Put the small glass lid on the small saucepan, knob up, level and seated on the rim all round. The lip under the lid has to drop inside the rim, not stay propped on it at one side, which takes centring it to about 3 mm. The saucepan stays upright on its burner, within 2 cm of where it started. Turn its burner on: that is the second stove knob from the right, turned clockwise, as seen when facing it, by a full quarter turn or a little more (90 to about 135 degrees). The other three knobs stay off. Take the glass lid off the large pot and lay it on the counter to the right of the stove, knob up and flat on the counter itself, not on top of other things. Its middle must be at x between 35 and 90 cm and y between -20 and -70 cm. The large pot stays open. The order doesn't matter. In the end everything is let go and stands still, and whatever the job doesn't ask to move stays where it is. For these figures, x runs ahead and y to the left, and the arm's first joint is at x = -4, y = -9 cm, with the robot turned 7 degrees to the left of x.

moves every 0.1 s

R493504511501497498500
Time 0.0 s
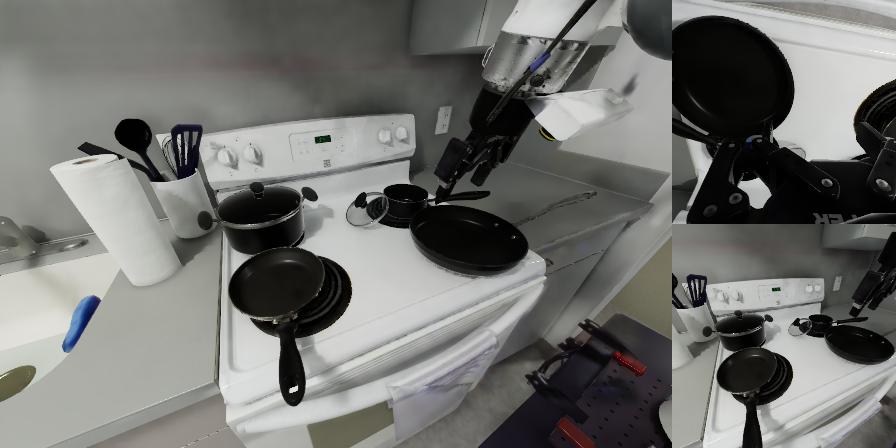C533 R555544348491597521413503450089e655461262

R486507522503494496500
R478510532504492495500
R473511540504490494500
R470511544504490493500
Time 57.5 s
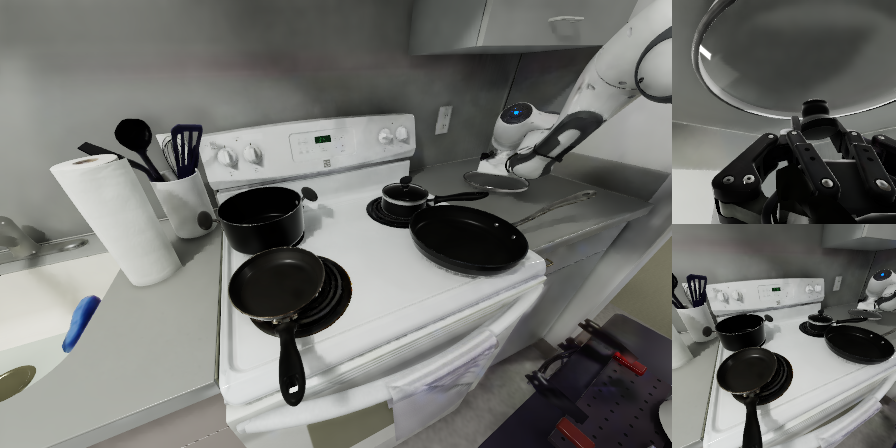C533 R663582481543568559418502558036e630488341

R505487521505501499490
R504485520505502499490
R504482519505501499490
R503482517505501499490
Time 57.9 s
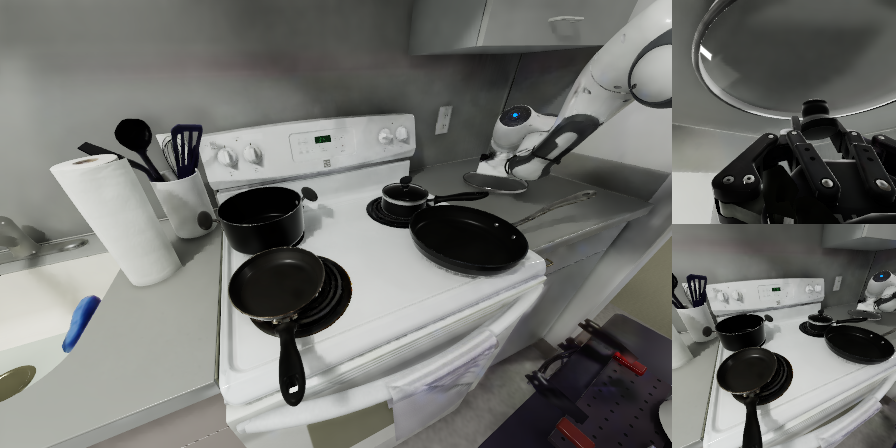C533 R663583482543568559419501558036e630490342

R503482516505501499490
R503482516505501499490
R503481515504501498490
R502483514504501498490
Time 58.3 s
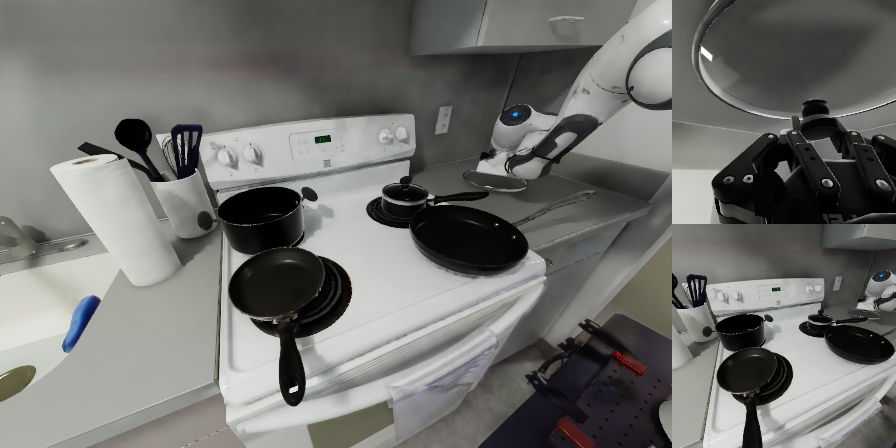C533 R664581484543566561419500558036e630490342

R501487510503501499490
R501493505
R501498501
R501501499
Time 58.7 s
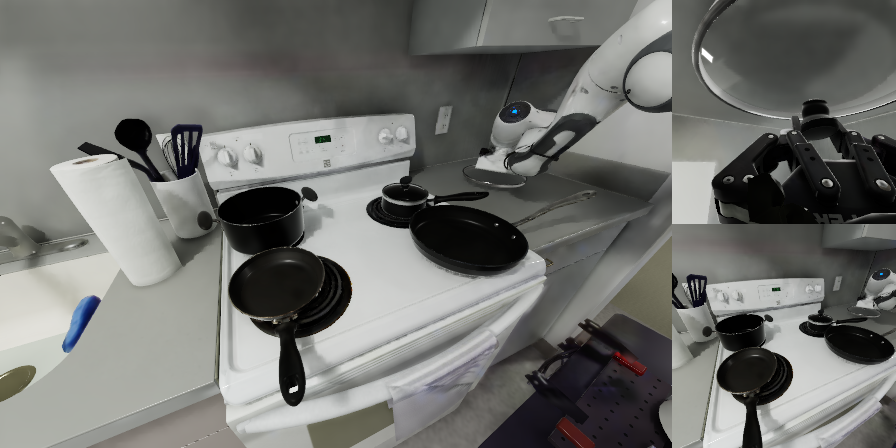C533 R664578486544565563419499558036e630491343

R501502498
R501501497
R501500498
R501499498
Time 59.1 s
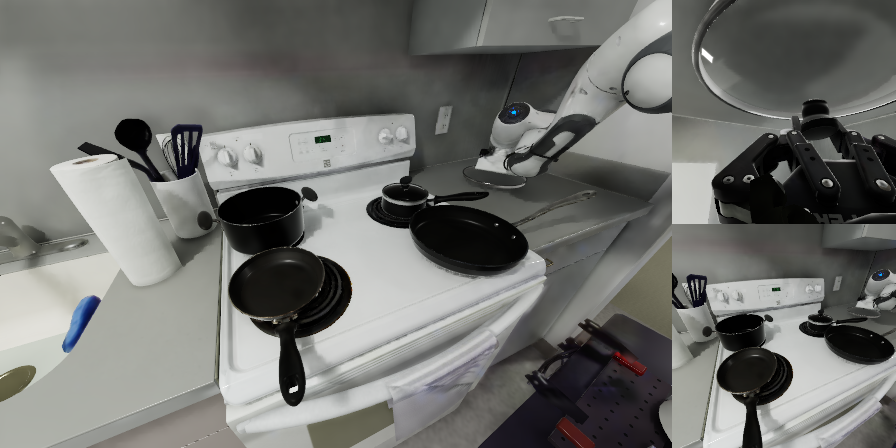C533 R664579486544565562419499559036e630491343

R500498498
R499498498
R499498499
R499498499
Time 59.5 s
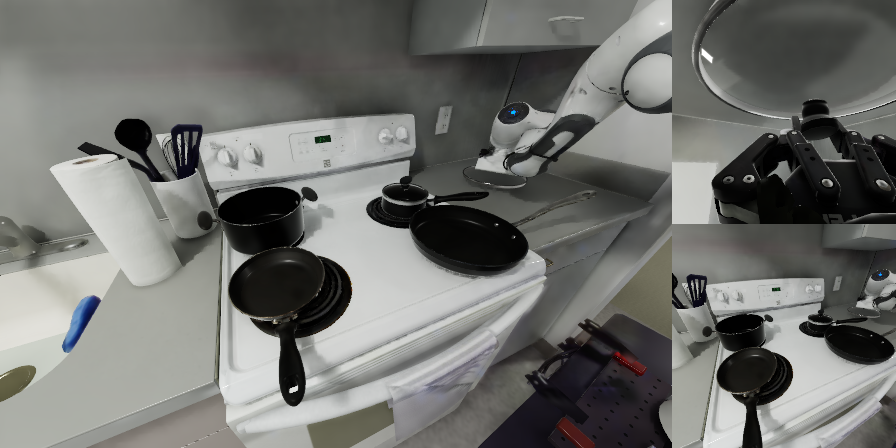C533 R664579486545565562419499559036e629491343

R500499499
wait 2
R500503498
R500507499
R500508499
R500511499
R500513499
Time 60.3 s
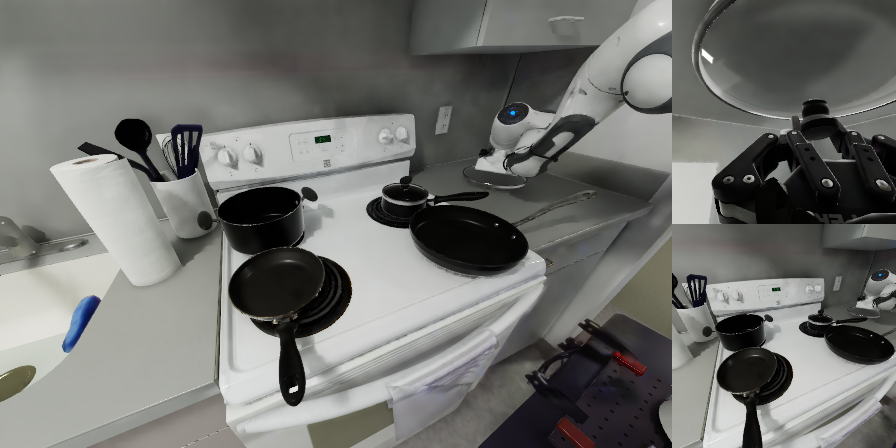C533 R664579486545565562419499559036e629491343

R500514499
R500515500
R499515500
R499515501
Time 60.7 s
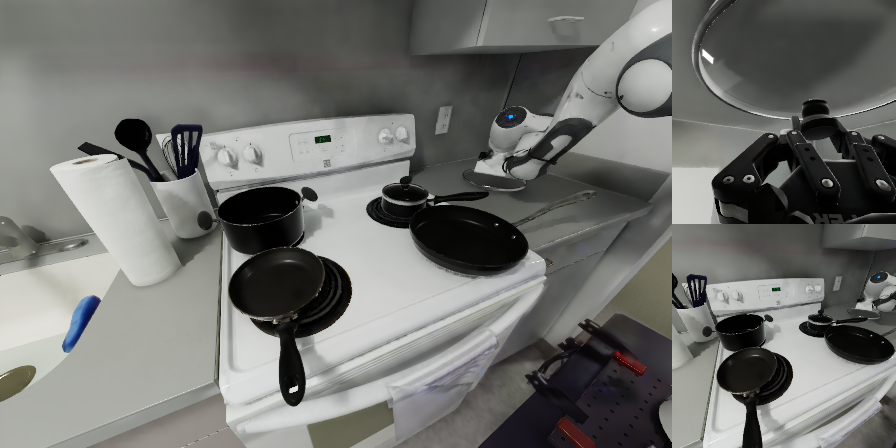C533 R664582486546565561420500560036e629492344

R499512501
R499509502
R499506503
R499505503
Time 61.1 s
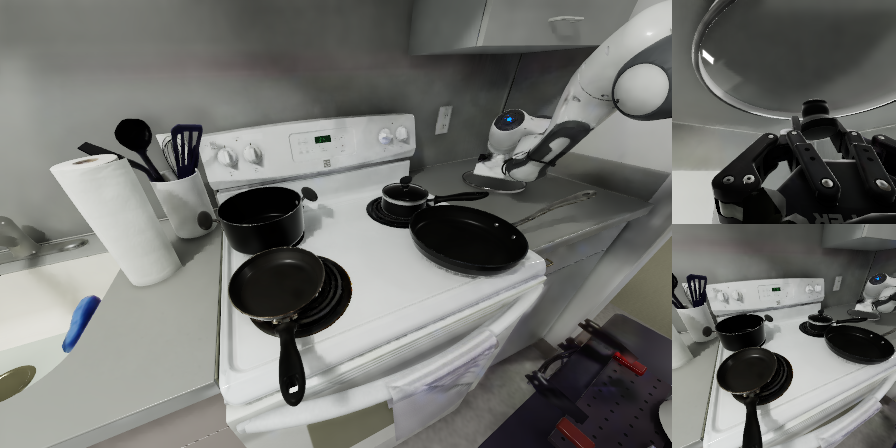C533 R664584485546565560420500560036e628493344

R498504503
R498504503
R498504503
R499504502
R499503501
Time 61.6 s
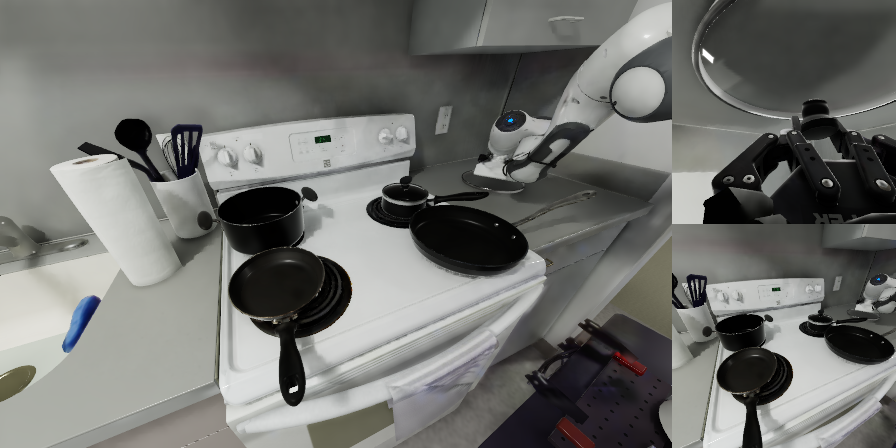C533 R664584486545565562419499559036e628494344

R500503501
R499502500
R500502500
R500502500
R500502500
R500502500
R500502500
R500502500
R500502500
R500502499
R500502499499500499535
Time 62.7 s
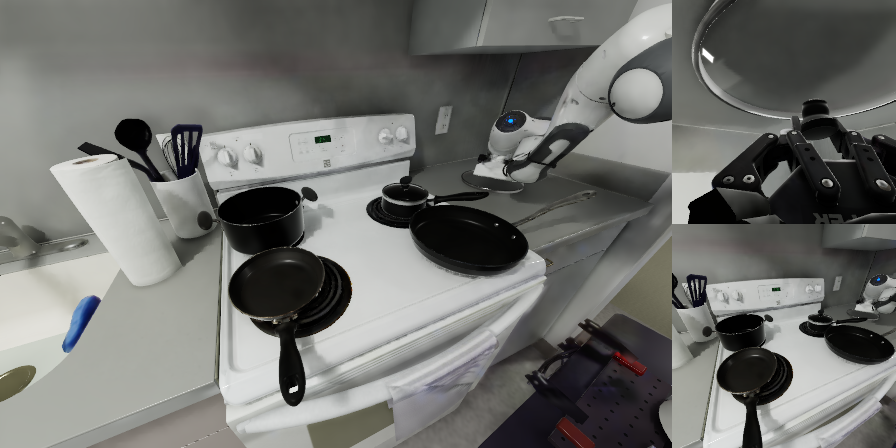C533 R664584486544565562419499559036e628494345

R500502499499500499535
R500502499499500499535
R501502498499500500527
R502502498499500500518
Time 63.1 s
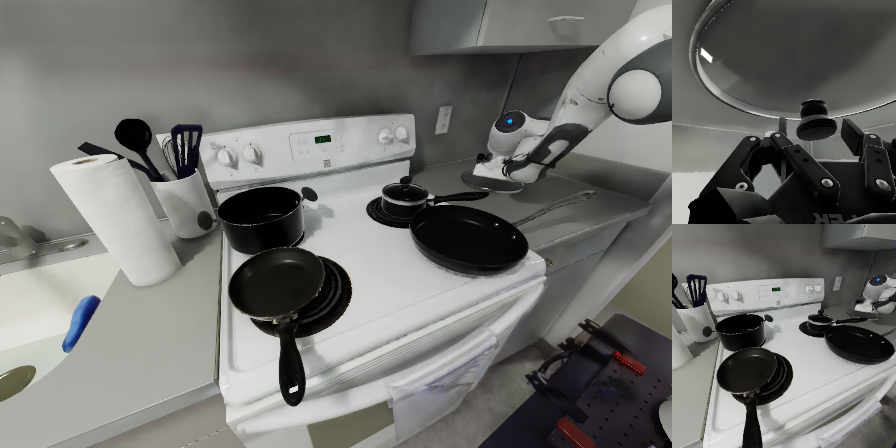C533 R663584486544564562419499559067e628494345

R502502498499500500509
R502501498
R502501498
R502501498
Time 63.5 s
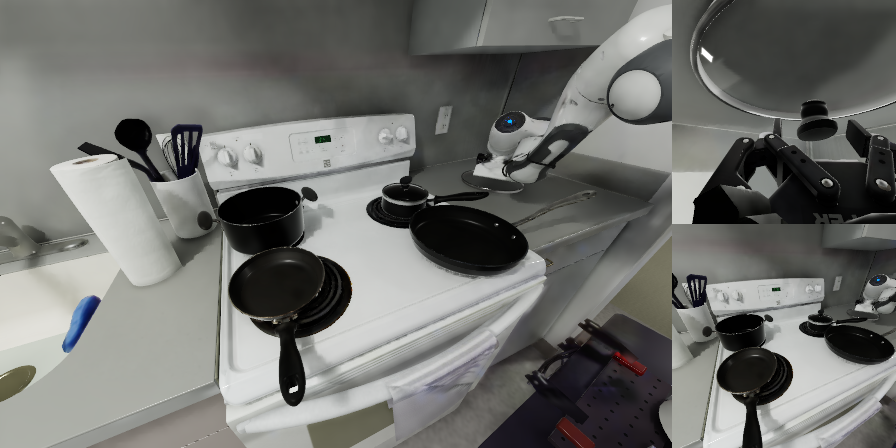C533 R664584486544564562419500558072e628494345

R501501498
R501501498
R500501498
R499501498
R496489495
R494476492
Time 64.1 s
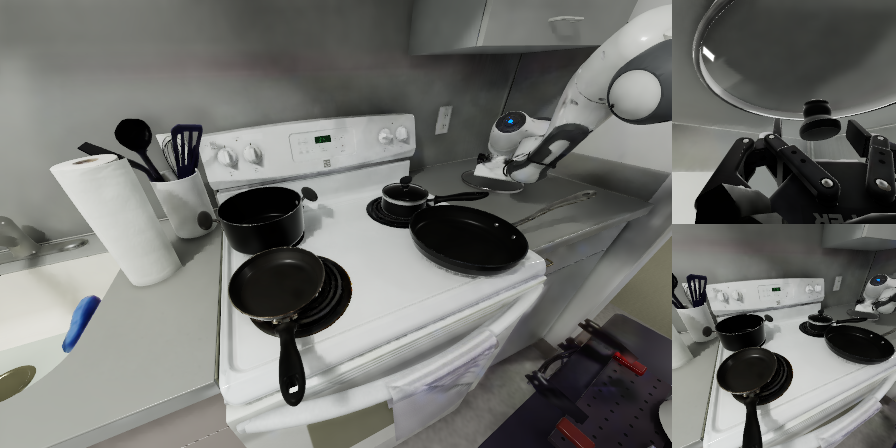C533 R664584486545564562419500558072e628494344

R492464489
R490455486
R488452482
R488453479
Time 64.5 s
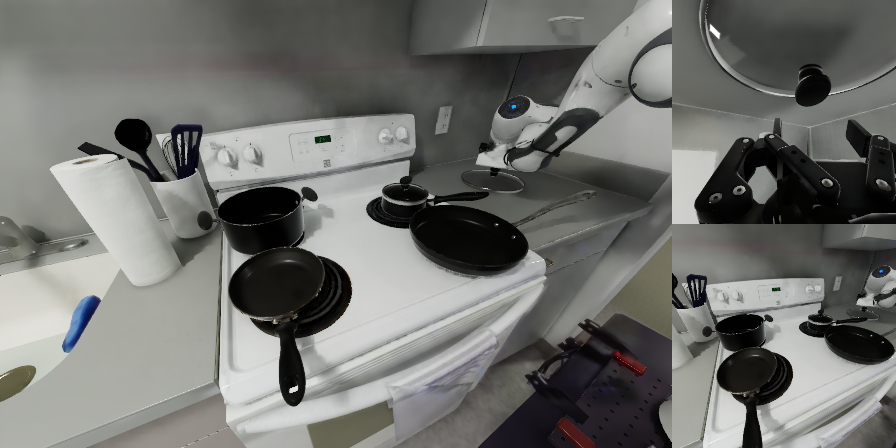C533 R663574486545563563419500558072e629489341

R488455477
R488457477
R491471480
R493484484
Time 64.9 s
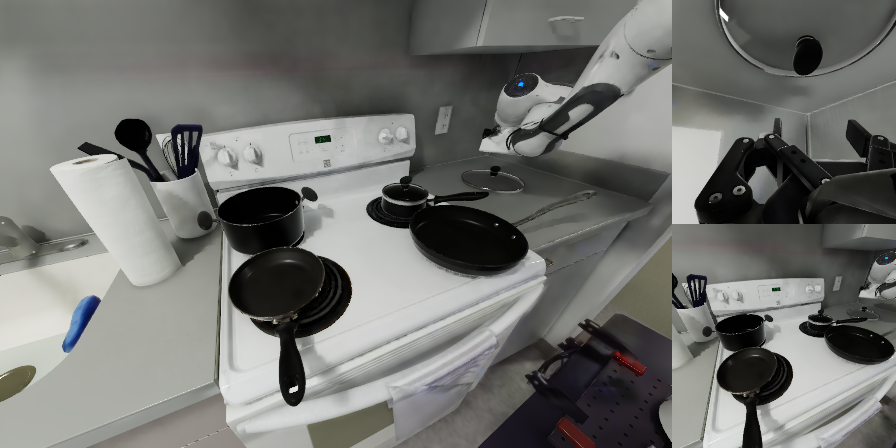C533 R660560483545563563419500558072e631481334

R495496487
R497501490
R497502492
R496500493
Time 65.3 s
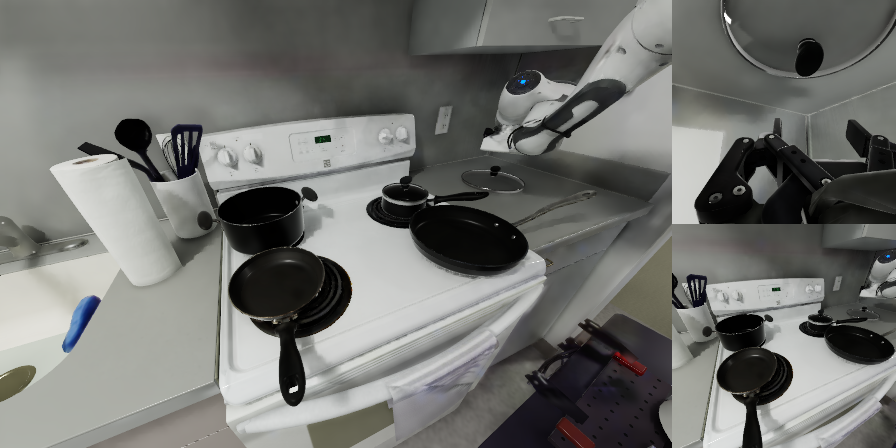C533 R660560481545564562419500558072e631480333

R496499494
R497498495
R499498496
R501499498
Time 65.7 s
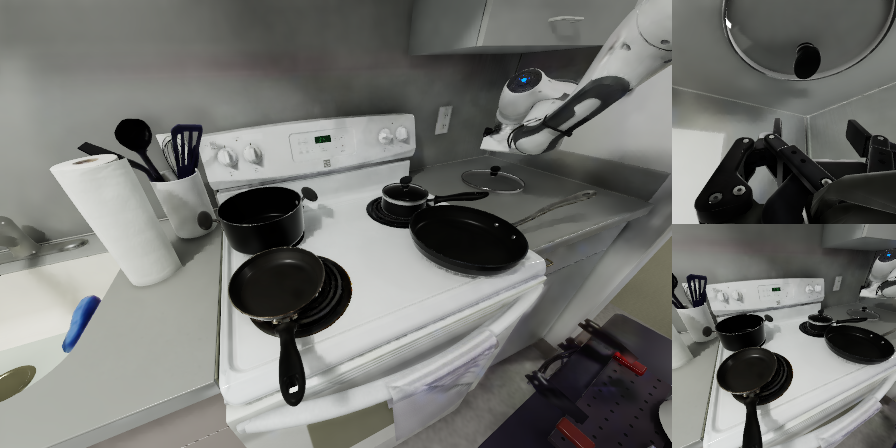C533 R659559480544565562419500558072e631479332

hold
hold
hold
R501500502
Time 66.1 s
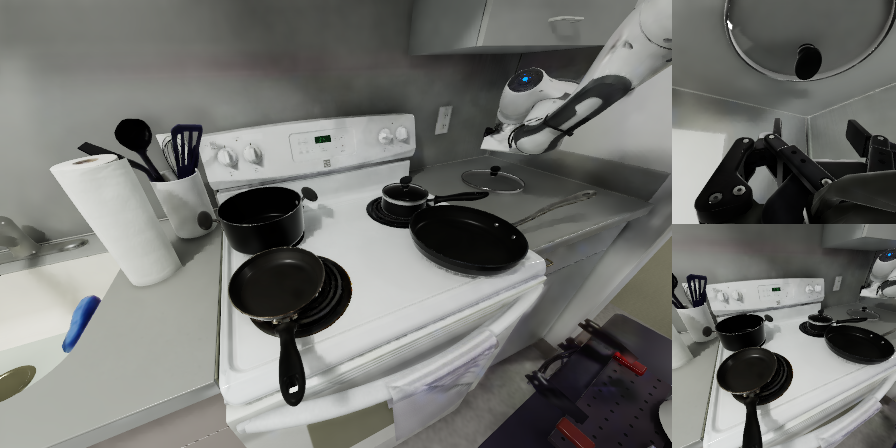C533 R659559479544565562419499559072e631479331

R501500502
R501500502
R501500502
R501500502
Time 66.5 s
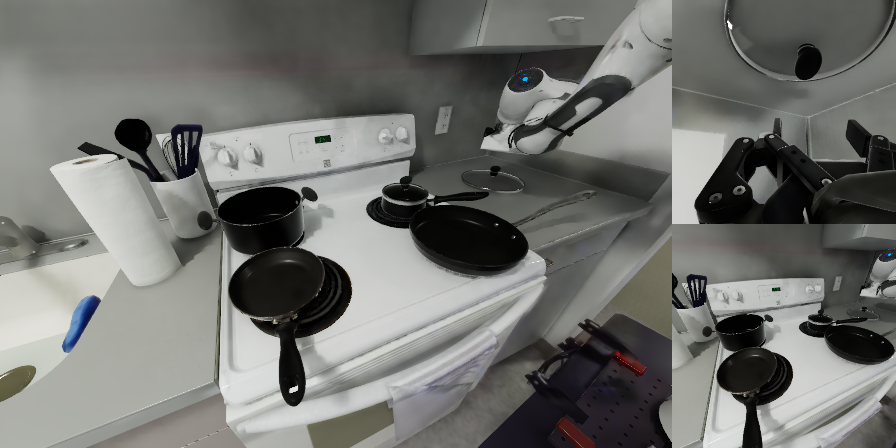C533 R659559479544565562419499559072e631479331

R501500502
R501500502
R500500502
R500500502
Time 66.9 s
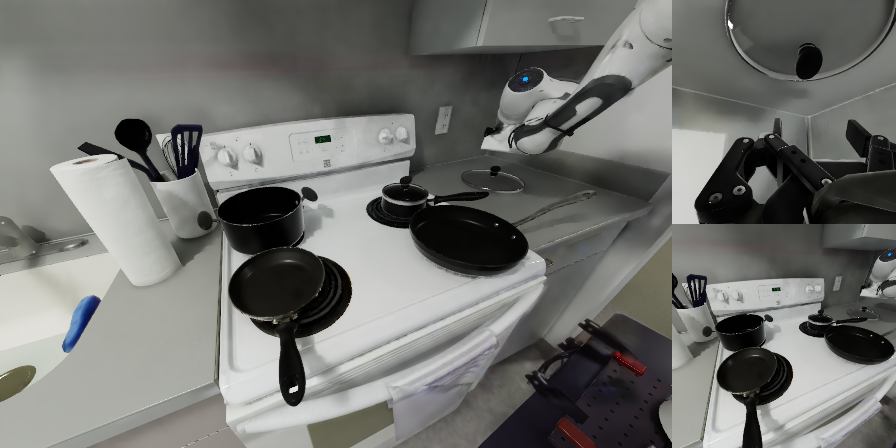C533 R659559479544565562419500559072e632479331

R500500502
R500500502
R500500502
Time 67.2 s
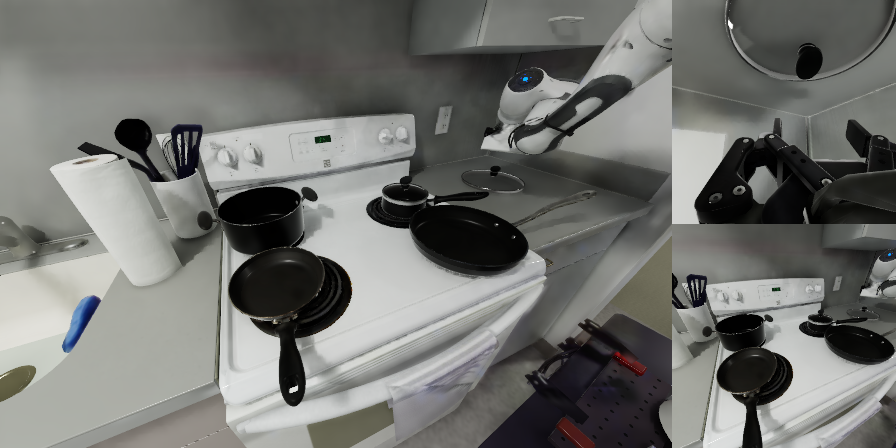C533 R659559479544565562419500559072e632479331

R500500502
R500500502
R500500502
R500500502
done
